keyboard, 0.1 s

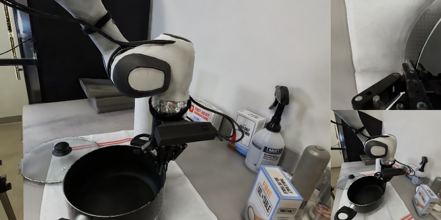R 23 358 429, 0 100 0, -93 0 -37, 4. Camera 448, 4 39 92, 100 -9 0

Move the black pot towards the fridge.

> a1 r20 x4
